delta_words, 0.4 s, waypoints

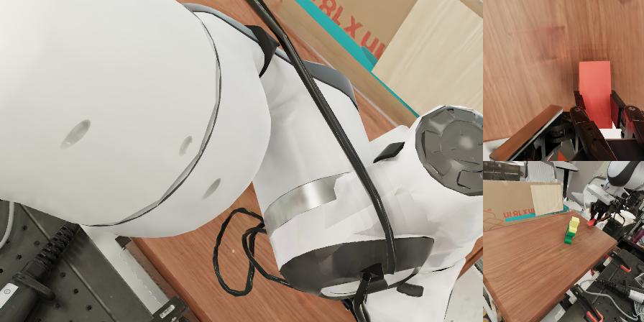R 155 781 227, 1 100 2, 87 -2 50, 30. Camera 812, 0 90 44, 100 0 0

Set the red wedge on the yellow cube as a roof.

R left 92 up 109 away 90 tipnear 1 ccw 32 close 30
